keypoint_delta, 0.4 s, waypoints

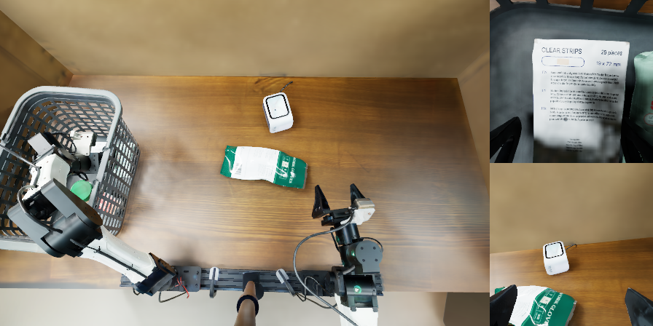R 240 705 183, -10 3 99, 98 18 9, 102. L -522 847 323, -4 91 42, 100 3 1, 84. Camera 898, -1 94 35, 100 1 0

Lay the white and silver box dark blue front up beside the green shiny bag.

R500500500500500500500500500 L500500500480499500520501500
